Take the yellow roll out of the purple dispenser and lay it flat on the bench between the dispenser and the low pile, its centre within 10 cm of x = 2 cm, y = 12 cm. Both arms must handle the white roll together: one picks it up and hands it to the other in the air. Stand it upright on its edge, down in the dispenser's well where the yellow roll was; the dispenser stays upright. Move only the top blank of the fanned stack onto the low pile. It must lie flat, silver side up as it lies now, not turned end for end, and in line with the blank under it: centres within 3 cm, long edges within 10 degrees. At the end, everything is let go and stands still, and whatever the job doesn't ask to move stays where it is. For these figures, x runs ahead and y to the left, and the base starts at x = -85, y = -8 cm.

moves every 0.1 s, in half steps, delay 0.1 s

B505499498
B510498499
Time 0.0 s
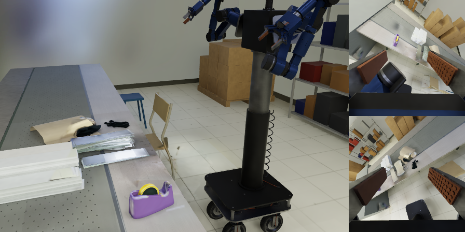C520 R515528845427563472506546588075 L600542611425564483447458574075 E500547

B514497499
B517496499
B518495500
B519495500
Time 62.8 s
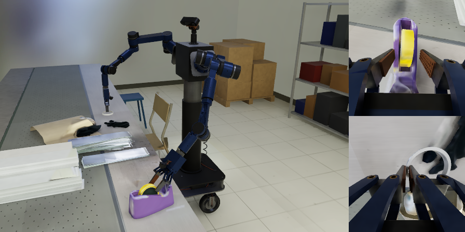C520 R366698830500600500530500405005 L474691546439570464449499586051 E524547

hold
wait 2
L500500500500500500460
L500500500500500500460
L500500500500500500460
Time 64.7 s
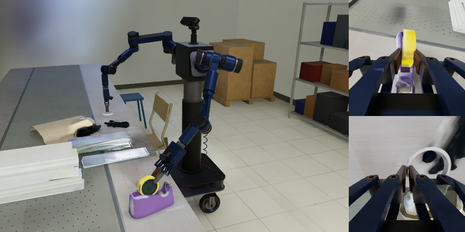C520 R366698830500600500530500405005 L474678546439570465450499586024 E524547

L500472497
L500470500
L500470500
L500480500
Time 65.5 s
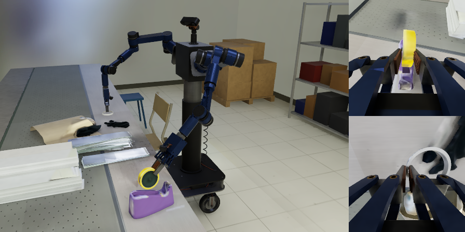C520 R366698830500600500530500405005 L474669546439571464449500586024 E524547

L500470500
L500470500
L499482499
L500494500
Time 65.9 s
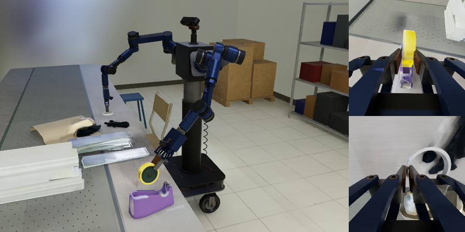C520 R366698830500600500530500405005 L474663546439570464449500586024 E524547

hold
hold
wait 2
L483524541515498508490
L443574650555494525490
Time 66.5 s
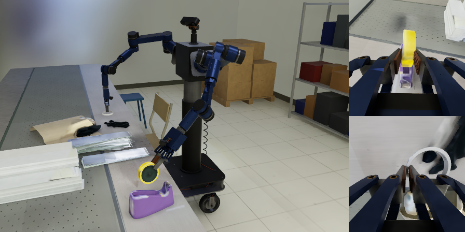C520 R366698830500600500530500405005 L473664549437570466449495586023 E524547

L405604771596486542490
L439564684564490527490
L442540705575486527490
L423520784613476538490
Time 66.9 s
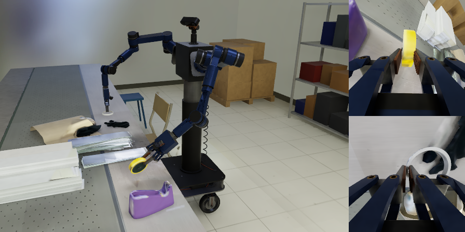C520 R366698830500600500530500405005 L456678595421562500450436559023 E524547

L435500773613476533490
L468484661572484518490
L490492560526494507490
L499500510
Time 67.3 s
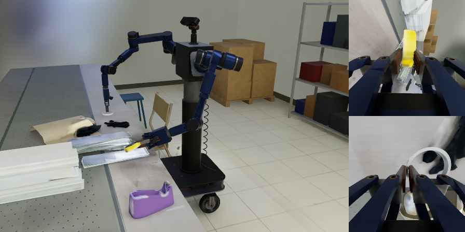C520 R366698830500600500530500405005 L447678634411542520459409509023 E524547

hold
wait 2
L498514499
L497552495
L498592493
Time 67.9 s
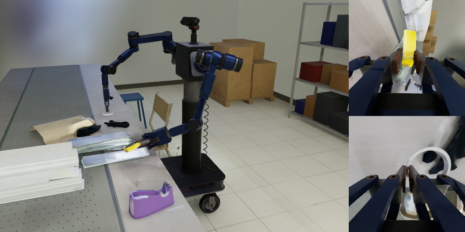C520 R366698830500600500530500405005 L447682633411542520459409509023 E524547

L500612503
L502606510
L504574511
L503532508
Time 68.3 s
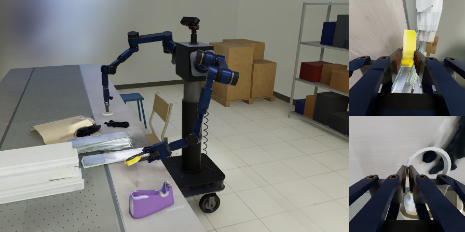C520 R366698830500600500530500405005 L447702634411542520459409509023 E524547

L500506503
hold
hold
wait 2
L500500500500500500540
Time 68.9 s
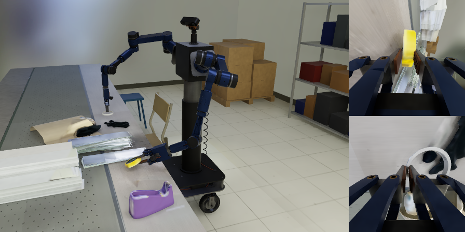C520 R366698830500600500530500405005 L447703634411542520459409509025 E524547

L500500500500500500540
L500500500500500500540
L500502500500500500530
L500500500500500500515
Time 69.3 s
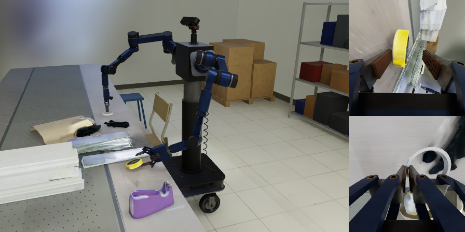C520 R366698830500600500530500405005 L447703634411542520459409509067 E524547

L500500500500500500508
hold
hold
hold
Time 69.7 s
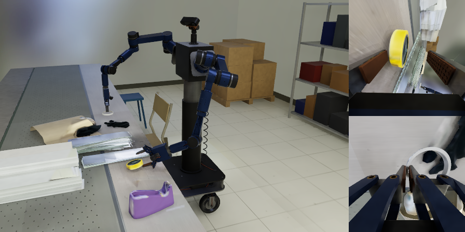C520 R366698830500600500530500405005 L447703634411542520459409509074 E524547

hold
L510494498
L520488496
L525484493
L525484493
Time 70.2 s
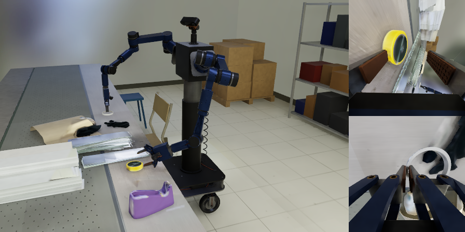C520 R366698830500600500530500405005 L450700633411542520459409509074 E524547

L524484494
L514492496
L504486498
L500476500
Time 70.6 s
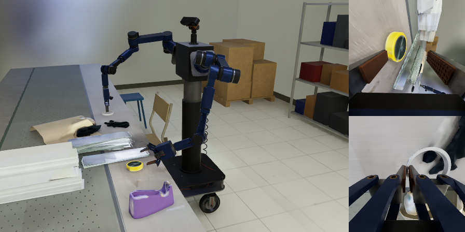C520 R366698830500600500530500405005 L453698633411542520459409508074 E524547

L501472498
L500472500
L500470500
L500476500
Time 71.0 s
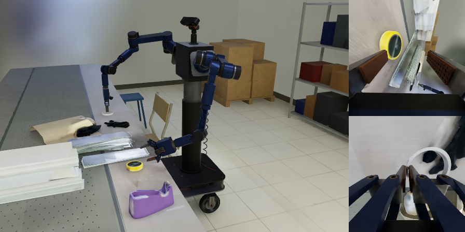C520 R366698830500600500530500405005 L454691633411541520459409508074 E524547

L498488499
hold
hold
hold
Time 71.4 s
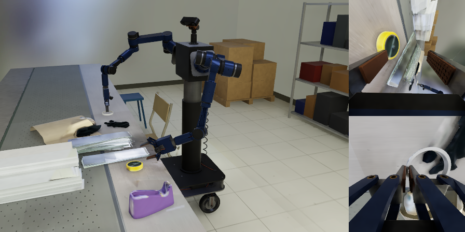C520 R366698830500600500530500405005 L453690633411541520459409509074 E524547

R501500498
R502498491496494499495
R504496480491486498495
R507492471486482498495
R509486463480478498495
R507480458477474499495
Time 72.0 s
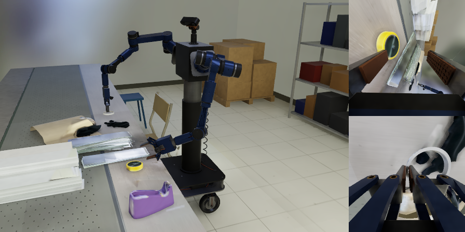C520 R368696824502599490543490410005 L453690633411541520459409509074 E524547

R510476453475470502495
R511470445472468505495
R509462444471468506495
R508454443468468509495
